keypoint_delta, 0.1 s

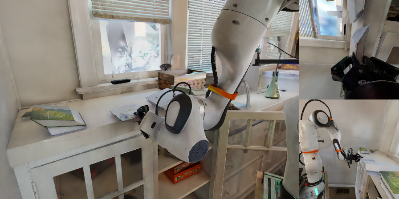R -60 264 671, -52 4 86, 8 100 0, 23. Camera 277, -1 27 96, 100 3 0

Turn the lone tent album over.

R500486500501525500498479500
